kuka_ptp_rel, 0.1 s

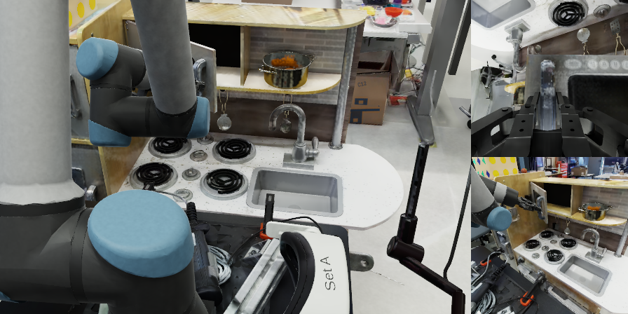R joints -172 -62 131 -214 -122 201, 560 84 325, 76 -43 -50, 49 87 0, 17. Camera -378 -181 786, 81 15 -56, 18 -98 0

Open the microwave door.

PTP_REL {A1 1.12, A2 -0.18, A3 -0.10, A4 1.45, A5 -1.78, A6 1.93}
GRIP(0.0)
